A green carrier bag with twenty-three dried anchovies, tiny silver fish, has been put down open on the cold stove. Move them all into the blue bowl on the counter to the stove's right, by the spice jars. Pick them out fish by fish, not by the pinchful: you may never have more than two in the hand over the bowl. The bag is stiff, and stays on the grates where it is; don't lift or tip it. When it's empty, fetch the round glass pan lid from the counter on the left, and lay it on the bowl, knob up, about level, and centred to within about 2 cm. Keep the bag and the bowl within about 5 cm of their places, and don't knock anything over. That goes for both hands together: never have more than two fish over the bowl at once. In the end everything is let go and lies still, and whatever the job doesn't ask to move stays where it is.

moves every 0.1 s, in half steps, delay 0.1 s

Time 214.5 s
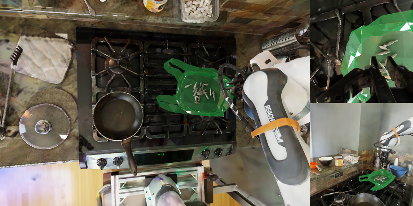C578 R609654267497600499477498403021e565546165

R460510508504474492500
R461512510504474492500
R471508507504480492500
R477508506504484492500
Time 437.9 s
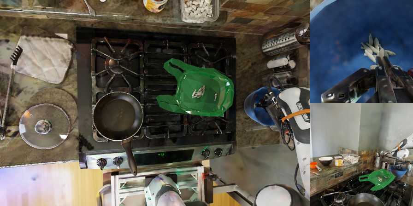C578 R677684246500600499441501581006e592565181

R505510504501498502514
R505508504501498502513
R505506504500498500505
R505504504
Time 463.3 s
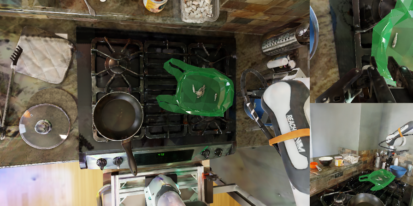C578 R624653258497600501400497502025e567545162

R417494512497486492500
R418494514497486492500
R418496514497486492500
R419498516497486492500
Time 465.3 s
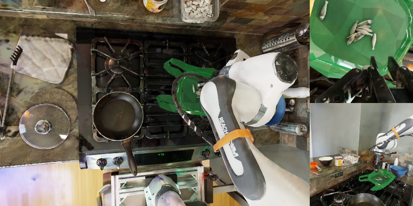C578 R581659268497600500403497477025e558544161

R500508507498502494500
R504506507498504494500
R508504504498504494500
R508504504498504494500
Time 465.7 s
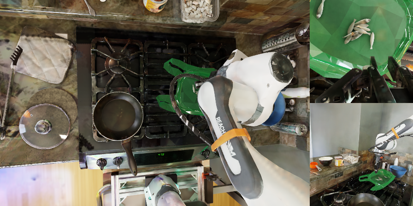C578 R580660268497600500403497476025e558544162

R508504504498504494500
R506504506498502494500
R503502505
R503500505
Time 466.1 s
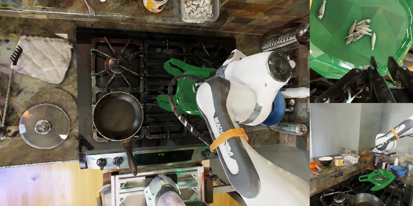C578 R581660269499600500403499478025e558544162

R505498504
R505498504
R505498504
R502498503
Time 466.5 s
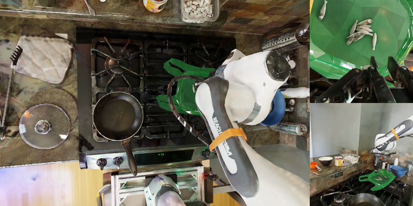C578 R581660269500600500402500478025e558544162

hold
hold
hold
hold
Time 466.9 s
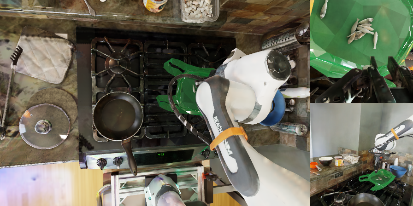C578 R581660269500600500402500478025e559545163

hold
R502508489
R507518481498502501500
R509540474
R510556472500504500500
R508554476
R504552481
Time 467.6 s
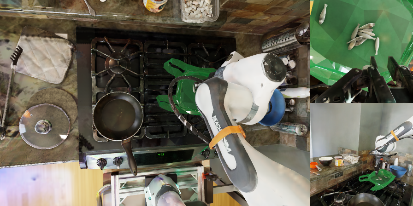C578 R583665267500600499402500479025e559545164

R501544487503504501500
R501532490
R502528492
R502526492
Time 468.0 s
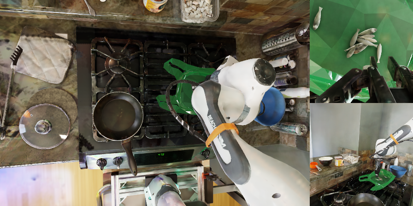C578 R583671266500600498402499480025e560546166

R501524490
R499524491
R499520491
R500520493
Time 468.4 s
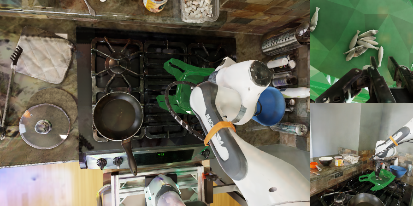C578 R583674266499600498402499480025e560547168

R501520494
R501518494
R501514494
R501510494
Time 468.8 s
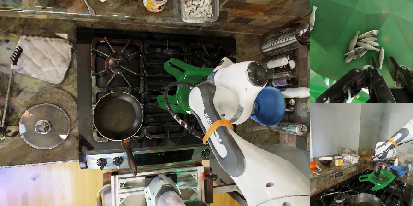C578 R583677266499600499402499480025e561547169

R501506494
R501502494
R501502494
R501502494
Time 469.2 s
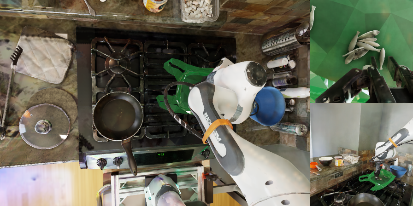C578 R583677266499600499402499480025e561547169

R502502492
R502500492
R502498492
R502498492
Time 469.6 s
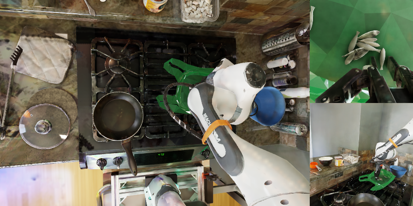C578 R583678266500600500402499481025e561547169

R500498493
R498498494
R498498497
hold
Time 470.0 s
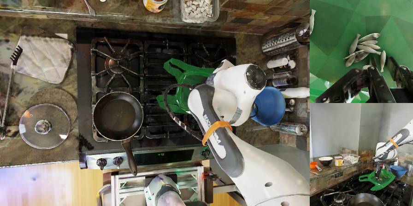C578 R583678265500600500402500481025e561547168

hold
hold
hold
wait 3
R501498502499500498475
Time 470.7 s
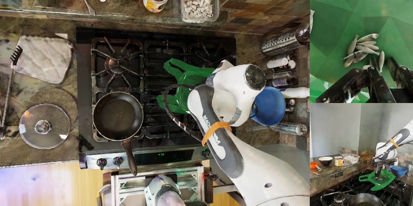C578 R583678265500600500402500481025e561547168

R501498502499500498475
R501498502500500500478
R499500503500500500488
R498500501500500500492
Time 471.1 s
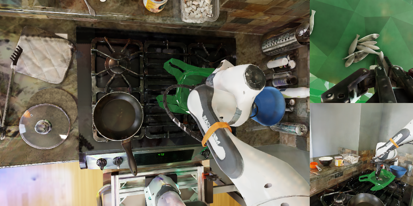C578 R583678265500600500402500481007e561547168

R498500501500500500493
R498500501500500500493
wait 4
R501490502
R501482502
R500458500
R500438500
R507414496
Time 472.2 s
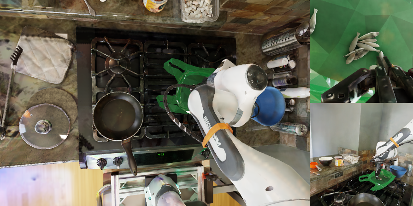C578 R583675266501600501402501481006e560546166

R514396493
R534394487
R551400483
R545434484
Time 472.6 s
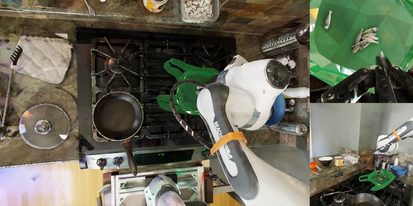C578 R586661265502600501402502482006e558544160

R528466488496498505493
R508492494496496505493
R499504498496496505493
R497504499496496505493
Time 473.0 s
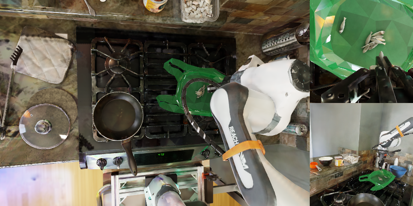C578 R591654264502600501401502483006e558543156

R498504501496496505493
R498504504499496506493
R499504506
R499504506
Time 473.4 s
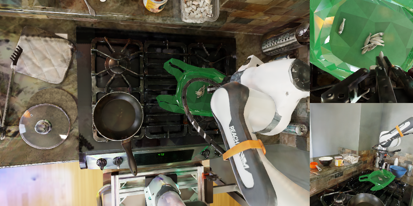C578 R590654263501600500402501481006e558543157

R501502504
hold
hold
hold
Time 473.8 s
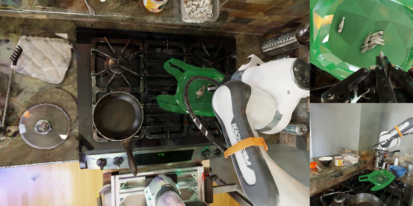C578 R590655264500600500402500481006e558543157

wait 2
R514498496500504500493
R529496493500506500493
R555494489500508500493
R577492485500510500493
R590492483500510500493
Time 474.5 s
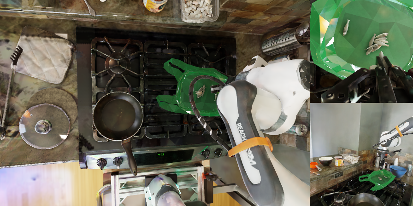C578 R595654263500600500401500484006e559543157

R595494484500510500493
R595498487500510500493
R593500488500508500493
R592502489500508500493
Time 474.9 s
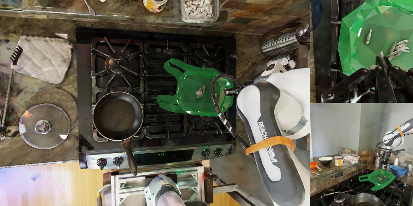C578 R610653260500600500401500489006e562544158

R592502489498508501493
R592500489498510501493
R594500490500510500493
R595500492500510500493
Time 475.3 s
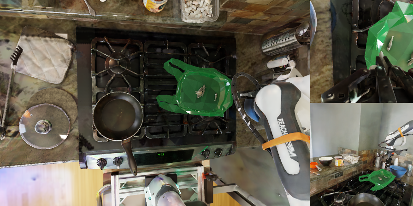C578 R624652257500600500400500494006e566545160

R594502490500508500493
R594502490498508501493
R595502492498508501493
R597502493500510500493
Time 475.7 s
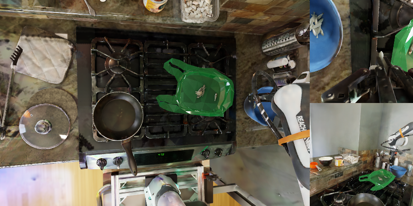C578 R638652254500600500400500499006e570547163

R597502493500510500493
R598502492500510500493
R598502492500508500493
R598508492500508500493
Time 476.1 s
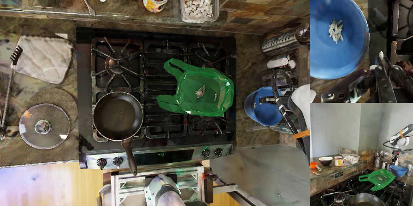C578 R652652251500600500400500504006e575549167

R598514492500510500493
R595528494498510501493
R593538495498510501493
R583556498500508500493
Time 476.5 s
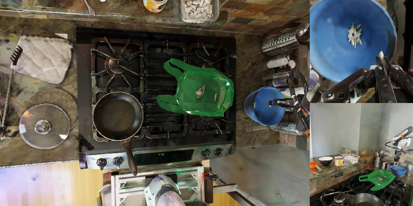C578 R666654249500600500400500509006e581553171

R572570500500508500493
R557582503
R548590507
R536590510
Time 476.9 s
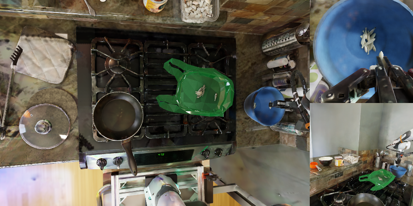C578 R675664247498600499401498513006e588559175

R527582511
R519570511
R515556512
R514544510
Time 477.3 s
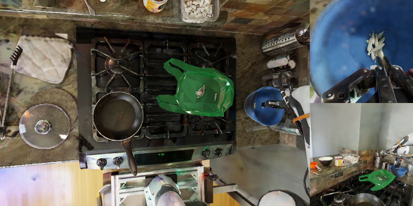C578 R677676247498600498401498513006e592564179

R511534509504500495493
R509528511504500495493
R508524509505500497493
R508522509
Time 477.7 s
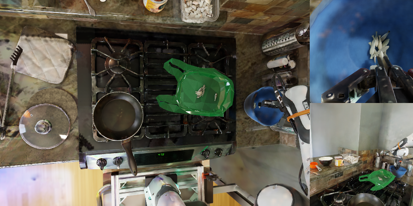C578 R678681247498600497401499513006e593566181

R508522509
R508522509505500497493
R507518507505500497493
R507514507505500497493
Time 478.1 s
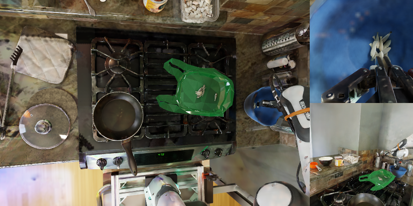C578 R678684247498600497401498513006e594567181

R507508507505500497493
R506506508505500497493
R506504508505502497514
R507504510505502497513
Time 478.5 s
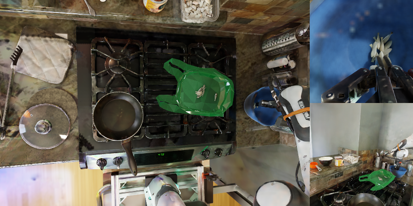C578 R678685247498600498401498512006e594568182

R506504506505502497513
R501504502
hold
R496502498
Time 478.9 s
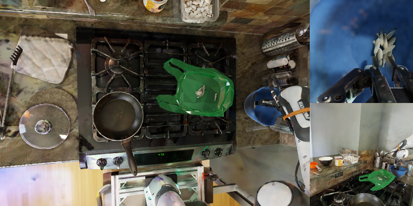C578 R679686248500600500401500513020e595568181

R496500498
R496498498
R496496498
R496496498
R497496499
R497496499
R497496499
R497496499
R497496499
R499496498
